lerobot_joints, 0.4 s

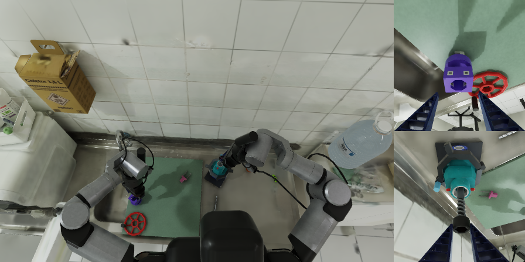R joints -104 -67 65 -101 -106 75 96, 421 -65 245, 19 29 -94, -83 55 0, 26. L joints -104 88 -100 -106 104 88 91, 294 368 110, -20 17 -96, -63 -78 -1, 59. Camera 58 50 1170, 48 0 -88, -2 -100 -1
{"right_j1.pos": -103.5, "right_j2.pos": -66.7, "right_j3.pos": 64.7, "right_j4.pos": -100.9, "right_j5.pos": -105.5, "right_j6.pos": 75.2, "right_j7.pos": 96.2, "right_grip.pos": 25, "left_j1.pos": -103.8, "left_j2.pos": 88.0, "left_j3.pos": -100.4, "left_j4.pos": -105.8, "left_j5.pos": 104.4, "left_j6.pos": 88.2, "left_j7.pos": 90.6, "left_grip.pos": 57}

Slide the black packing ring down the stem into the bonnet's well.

{"right_j1.pos": -102.9, "right_j2.pos": -66.7, "right_j3.pos": 65.0, "right_j4.pos": -101.4, "right_j5.pos": -105.2, "right_j6.pos": 74.7, "right_j7.pos": 96.3, "right_grip.pos": 0, "left_j1.pos": -103.8, "left_j2.pos": 88.0, "left_j3.pos": -100.4, "left_j4.pos": -105.8, "left_j5.pos": 104.4, "left_j6.pos": 88.2, "left_j7.pos": 90.6, "left_grip.pos": 57}
